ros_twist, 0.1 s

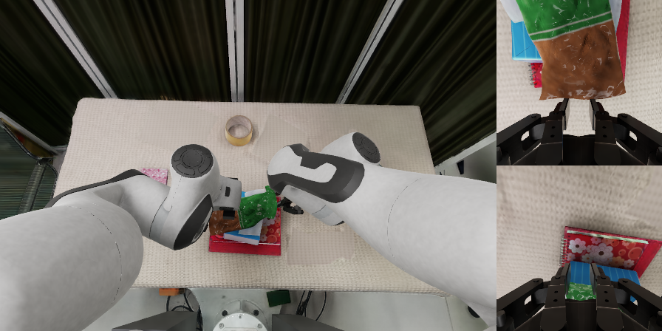R 409 -107 93, -3 36 -93, -99 -15 -2, 25. L 356 93 98, -3 2 -100, -100 4 3, 25. Camera 168 10 878, 39 -3 -92, 3 -100 5

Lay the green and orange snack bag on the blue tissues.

right_twist: {linear: {x: -0.003, y: 0.001, z: -0.010}, angular: {x: 0.00, y: 0.00, z: 0.00}}
right_gripper: {position: 0.025}
left_twist: {linear: {x: 0.000, y: -0.005, z: -0.012}, angular: {x: 0.00, y: 0.00, z: 0.00}}
left_gripper: {position: 0.025}
